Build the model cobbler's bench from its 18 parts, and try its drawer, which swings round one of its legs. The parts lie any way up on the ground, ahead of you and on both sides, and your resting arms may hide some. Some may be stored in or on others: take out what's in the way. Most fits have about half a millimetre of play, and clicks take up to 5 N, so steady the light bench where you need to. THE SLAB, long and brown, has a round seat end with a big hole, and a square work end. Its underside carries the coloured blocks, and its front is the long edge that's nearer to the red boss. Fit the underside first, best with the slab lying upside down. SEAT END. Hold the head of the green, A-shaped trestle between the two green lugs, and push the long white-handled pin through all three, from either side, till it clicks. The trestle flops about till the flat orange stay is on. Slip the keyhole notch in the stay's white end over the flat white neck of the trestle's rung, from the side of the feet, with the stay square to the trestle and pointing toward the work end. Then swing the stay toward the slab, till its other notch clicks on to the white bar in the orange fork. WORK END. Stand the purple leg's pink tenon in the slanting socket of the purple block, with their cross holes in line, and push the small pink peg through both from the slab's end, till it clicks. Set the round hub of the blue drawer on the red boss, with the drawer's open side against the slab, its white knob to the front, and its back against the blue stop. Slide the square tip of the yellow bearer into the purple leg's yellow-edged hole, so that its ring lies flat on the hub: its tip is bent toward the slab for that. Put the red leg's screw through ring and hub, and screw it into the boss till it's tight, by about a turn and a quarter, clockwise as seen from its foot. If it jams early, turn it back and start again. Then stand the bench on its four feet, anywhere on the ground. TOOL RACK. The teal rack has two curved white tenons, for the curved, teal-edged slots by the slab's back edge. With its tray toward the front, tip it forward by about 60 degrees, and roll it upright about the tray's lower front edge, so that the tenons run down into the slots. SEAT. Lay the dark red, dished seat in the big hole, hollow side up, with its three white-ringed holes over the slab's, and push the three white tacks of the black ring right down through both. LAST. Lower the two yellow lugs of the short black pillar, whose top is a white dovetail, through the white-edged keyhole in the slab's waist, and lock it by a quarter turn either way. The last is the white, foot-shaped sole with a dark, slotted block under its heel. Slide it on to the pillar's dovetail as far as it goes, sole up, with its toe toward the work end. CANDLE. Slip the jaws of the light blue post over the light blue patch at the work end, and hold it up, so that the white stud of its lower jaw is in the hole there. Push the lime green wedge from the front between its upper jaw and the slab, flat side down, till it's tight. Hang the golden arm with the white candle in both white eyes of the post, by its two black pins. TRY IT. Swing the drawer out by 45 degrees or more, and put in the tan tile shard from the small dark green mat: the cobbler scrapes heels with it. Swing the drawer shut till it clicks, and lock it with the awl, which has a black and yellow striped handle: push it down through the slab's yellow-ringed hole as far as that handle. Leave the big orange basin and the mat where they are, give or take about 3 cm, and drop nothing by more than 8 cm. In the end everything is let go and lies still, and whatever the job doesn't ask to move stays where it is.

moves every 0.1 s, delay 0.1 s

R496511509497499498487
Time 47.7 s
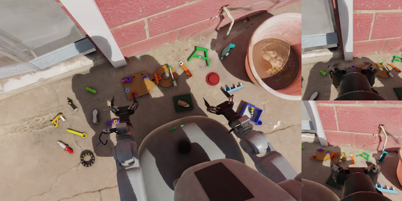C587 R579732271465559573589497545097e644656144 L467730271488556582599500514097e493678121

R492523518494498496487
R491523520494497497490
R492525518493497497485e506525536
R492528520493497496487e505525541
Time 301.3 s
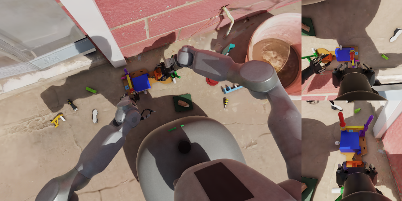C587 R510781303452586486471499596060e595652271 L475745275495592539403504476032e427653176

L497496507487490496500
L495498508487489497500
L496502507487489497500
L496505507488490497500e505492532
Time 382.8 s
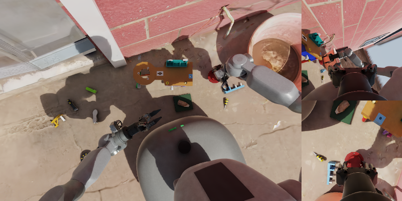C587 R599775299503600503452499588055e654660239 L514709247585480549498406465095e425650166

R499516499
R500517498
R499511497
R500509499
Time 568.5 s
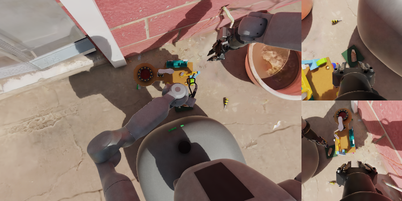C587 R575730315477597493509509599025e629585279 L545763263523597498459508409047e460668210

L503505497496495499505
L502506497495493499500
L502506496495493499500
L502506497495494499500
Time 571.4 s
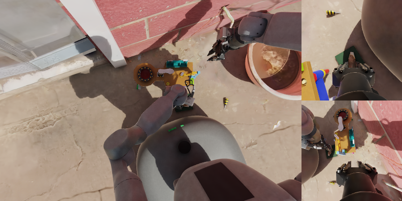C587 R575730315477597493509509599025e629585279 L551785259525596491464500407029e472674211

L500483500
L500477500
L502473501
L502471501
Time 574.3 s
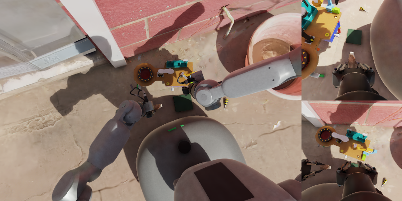C587 R545739279494597522596499529025e614605285 L506766253534594508534496406029e435663176

R484519496501509500500e492537499 L493502499500493503490
R484524499501512500500e495546496 L491503498499491504490
R484525495500512500500 L491503497499492503490
R485518500501510500500 L493503499501495500490
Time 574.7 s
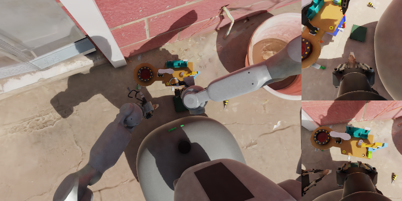C587 R541747277498597524599498517025e610618284 L503767252529595511543497410029e435663173

R491510499500505500500e501524495 L495502500
R497503500e508516496 Le497496502
Le497496504
R500499502
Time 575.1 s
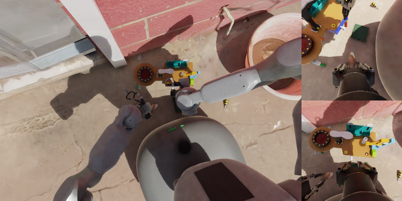C587 R537750277499597524599498511025e609626283 L501767252529595512546498411029e435663171

R501500501
hold
hold
R495514501501505500500
R490525501502510500500
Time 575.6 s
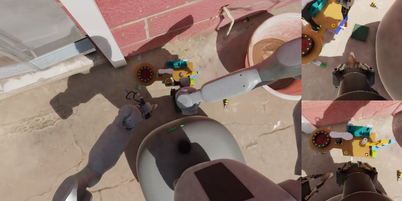C587 R537752278500597525600498507025e608628282 L501767252529595512546498411029e435663172

R490521498501507500500e492531491
R492516501501503500500e500526490
R496517504
R499515505
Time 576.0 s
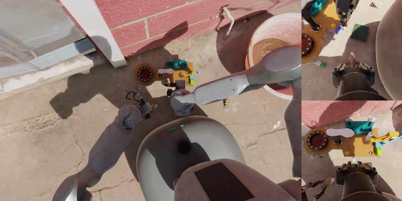C587 R535760278502596526600498501025e606637280 L501767252529595512546498411029e435663172

R498512503
R499511502e502513494
R499510501e504513494
R500508501
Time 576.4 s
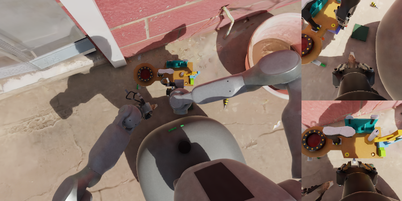C587 R534765279502596526600498501025e605641278 L501767252529595512546498411029e435663172

R500506503
R500507502
R499507501
R499506500
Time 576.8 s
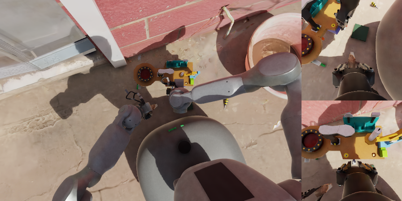C587 R535767281502596526600498500025e606643277 L501767252529595512546498411029e435663172

R499503499500500500475
R499501499500500500475
R499500499500500500484
R499500499500500500486
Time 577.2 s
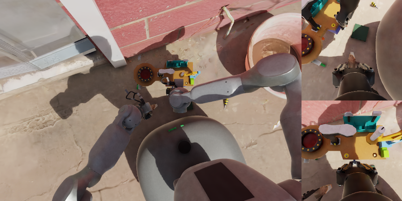C587 R535768281502596526600498500015e605644276 L501767252529595512546498411029e435663172

R499500499500500500486
R499500499500500500486
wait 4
R501500497500495500490
R503500495500491500490
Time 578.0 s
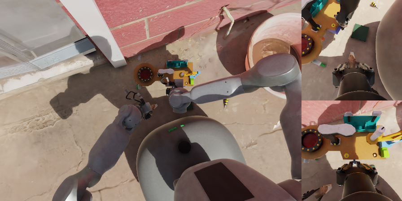C587 R534768281502596527600498501015e605643277 L501767252529595512546498411029e435663172

R504500494500489500490
R504500494500489500490
R504500495500490500490
R503500497500494501490
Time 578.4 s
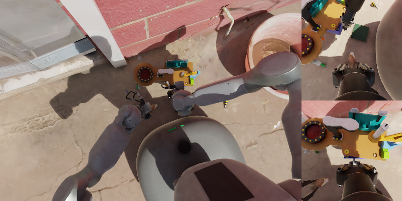C587 R536769278498596527599497515015e607642277 L501767252529595512546498411029e435663172

Re506501499
hold
hold
hold
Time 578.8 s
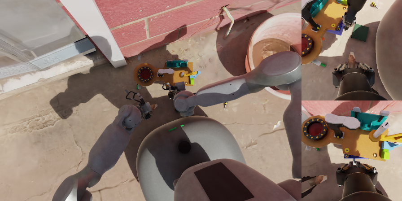C587 R536769278497596527598498519015e608641277 L501767252529595512546498411029e435663172

hold
R503500497500493500490
R506500493500485501490
R508500492500482501490
R509499492500482500490
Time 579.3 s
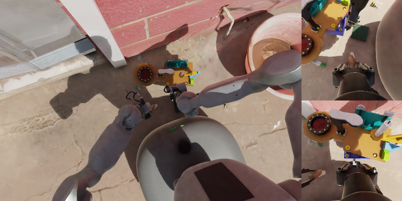C587 R537769275492596526595499532015e610639278 L501767252529595512546498411029e435663172

R510499492500481500490
R511499493501481500490e514492501
R511500494501482500490e514493500
R511499495500483500490
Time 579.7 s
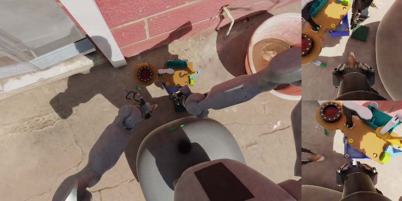C587 R541769272485596523582499557015e614635279 L501767252529595512546498411029e435663172

R512499496500483500490
R512499496500482500490
R513500497500482500490
R513500498501482500490
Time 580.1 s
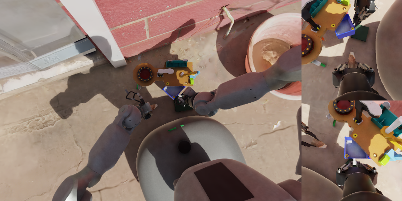C587 R545769269479596518564500577015e618630280 L501767252529595512546498411029e435663172

R512500499501484500490e510491500
R511499500500487499490e509493500
R508499501500489500490
R508500502501489500490
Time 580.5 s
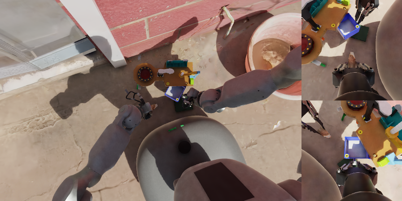C587 R549769268476596513546500589015e621626281 L501767252529595512546498411029e435663172

R508500502501490500490
R508499502500490500490
R506499502500492500490
R503500503501497500490
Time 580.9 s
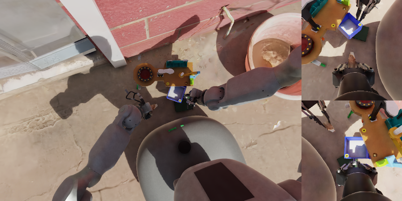C587 R552768268474596509532500595015e621623281 L501767252529595512546498411029e435663172

R500500503
R499499502
R499499502
R500500502
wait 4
R500500501500500500515
R500500501500500500515
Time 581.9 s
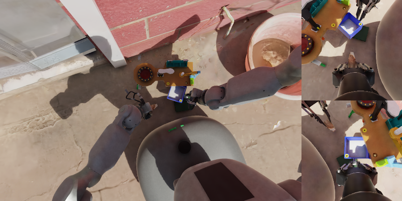C587 R553769268474596509531499595015e621623281 L501767252529595512546498411029e435663172

R500500501500500500513
hold
hold
hold
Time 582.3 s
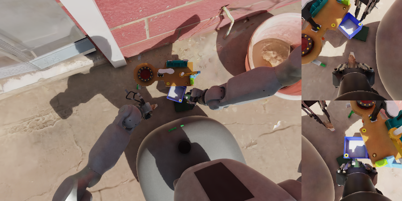C587 R553769269474596509531499595028e621622281 L501767252529595512546498411029e434662172

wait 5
R503488499 L506492503
R506477498 L511485507501501498490
R505483497 L510488506500499502490
R510484494499497500500 L510489505499498504490e467427586
R516477494499494500500 L508486504498500506490e478428587
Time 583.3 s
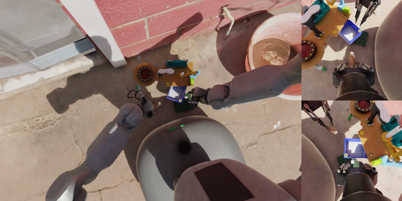C587 R555761269474596509529499596028e626616281 L507762255532594514547497412029e430653184

R523484497499488500500 L508483505498501506490e492440573
R528498496499483500500e518486495 L507484506499501505490e501458551
R532506499499483499500e515491495 L514485506
R532506502499484499500 L518485508
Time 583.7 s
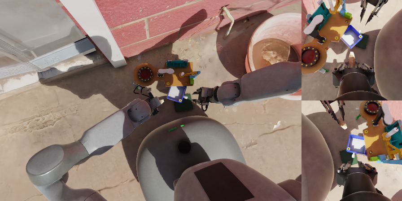C587 R562757267472596503510500600028e630609280 L511756258527596512548498412029e427636206

R529505504500483500500 L518486510500500501490
R530506502500483500500 L519486510e514478534
R530506502500483500500 L519487510501500502490e516479532
R530506502499482499500 L518489511
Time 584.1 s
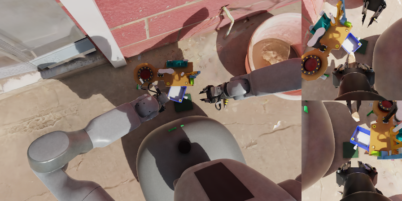C587 R572759268471596495484500599028e632605280 L518750262526596513549498413029e432628217

R530506502499482499505 L520491510500500501490
R528506503500482500505e503497499 L521492513e521486528
R529506502500482500500e504499498 L521493515500500502490e525485530
R529505502500483500500 L519496514
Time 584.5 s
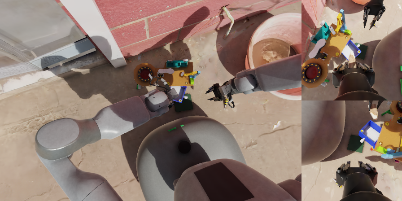C587 R584761268473595485455501589032e632603280 L528746266524596513549499413029e440623229

R529505502499483500500 L520499514500500502490
R528505502499483500500 L521500515500499502490e527492523
R528506503500482500500 L518502513e527490522
R528506502500482500500 L512505512
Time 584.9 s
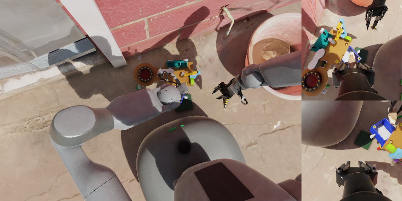C587 R594763269477595479436501577032e631603280 L536746270522597512550499413029e449621236

R528506502500482500500 L505512507
R528505501499482499500 L503516503500499500490e518495512
R527505501499482499505 L501516500e518490513
R527506501500482500505e501505500 L497512502
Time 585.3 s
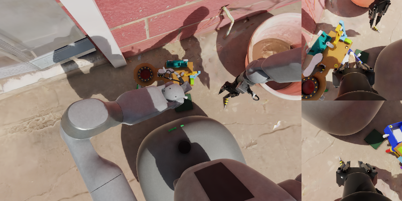C587 R605765269483595473418501557033e629603281 L539750272523597512550499414029e455620241

R526506500499484500500e504506499 L497509502
R521504500499487500500 L500508500
R516503502500489501500 L501507499e511494507
R509502499500494500500 L501504500e512491508
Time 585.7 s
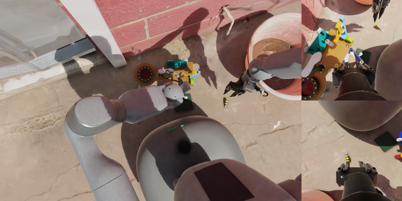C587 R613766270489595470407501537037e629605281 L538753273522597513551500414029e458619242

R509502498499496500500 L498502502
R508502498499494500500 L499502502
R510502499499494500500 L501502500
R507502498499495500500 L501502499
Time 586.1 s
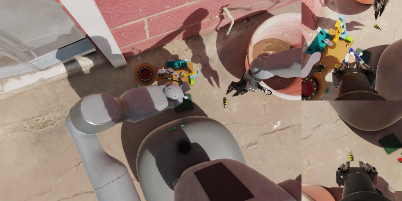C587 R617767270491594468404501529037e628606281 L538754273522597513550500414029e461617244

R508502498500495500500 L501503499
R508502498500494500500 L501503499e506498503
R507502498499496500500 L501503500e506498503
R504501498e504502499
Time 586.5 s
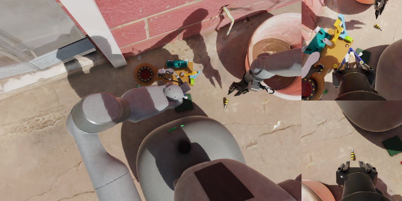C587 R620767270493594468402500522037e628606282 L539755272522597513551500414029e462617244

R502500499e504501499
R500500498
hold
hold
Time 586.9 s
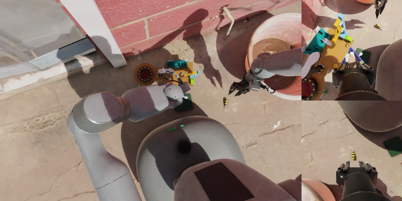C587 R621768270494594467402501521037e628606281 L538755273522597513550500414029e462617245

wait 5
L499506500
L499513500
L499518498
L500517498
L499513499
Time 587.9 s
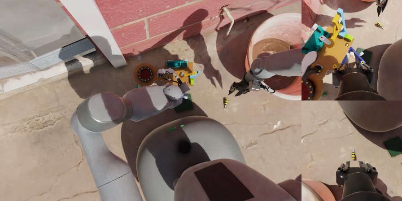C587 R621768270494594467402501521037e628607281 L538760273522597513550500414029e464620245

L499511500
L500510500
L500509499
L500508499
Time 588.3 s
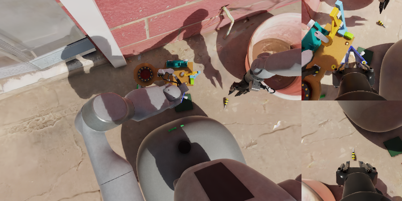C587 R621768270493594467402501521037e628607281 L538764273522597513550500414029e465623244

L500507499e498510496
L501506499e498511496
L501506499
L500503501
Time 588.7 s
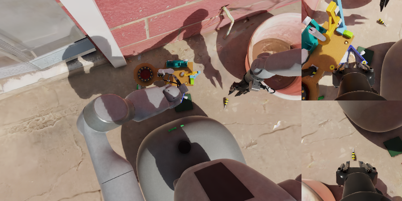C587 R621768270493594467402501521037e628607281 L538767273521597513550500413029e465626244

hold
hold
hold
L501500500500500500514
L501500500500500500508
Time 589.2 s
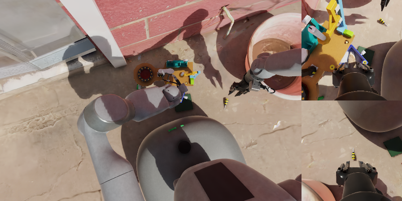C587 R621768270493594467402501521037e628607281 L538767273521597513550500414029e465627244

L501500500500500500505
L500500499
hold
hold
